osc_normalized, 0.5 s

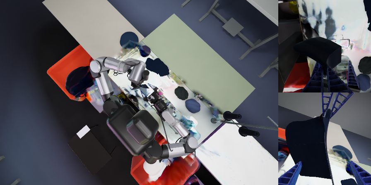R 285 166 325, 1 100 -8, 93 2 36, 87. L 260 209 402, 1 0 -100, 100 0 1, 9. Camera 116 51 1334, 10 11 -99, 74 -67 0

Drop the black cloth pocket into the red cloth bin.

[0.001, -0.002, 0.000, 0.000, 0.000, 0.000, 0.08, 0.000, 0.000, 0.000, 0.000, 0.000, 0.000, 1.00]
